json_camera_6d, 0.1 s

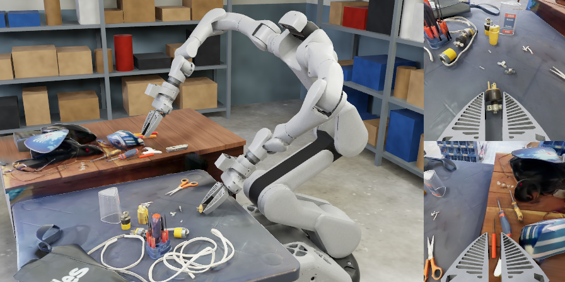R -286 -35 2081, -47 88 -2, -55 -28 78, 24. L -22 245 1769, -67 74 12, -28 -40 87, 34. Camera 864, 0 -94 -34
{"right": {"position": [-0.286, -0.035, 2.081], "rotation": [-0.684, -0.383, -0.621, -0.555, -0.279, 0.784], "gripper": 0.024}, "left": {"position": [-0.022, 0.245, 1.769], "rotation": [-0.690, -0.550, -0.470, -0.281, -0.395, 0.875], "gripper": 0.034}}

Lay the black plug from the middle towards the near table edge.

{"right": {"position": [-0.286, -0.035, 2.081], "rotation": [-0.685, -0.381, -0.621, -0.555, -0.280, 0.783], "gripper": 0.025}, "left": {"position": [-0.025, 0.249, 1.771], "rotation": [-0.685, -0.556, -0.470, -0.276, -0.398, 0.875], "gripper": 0.031}}
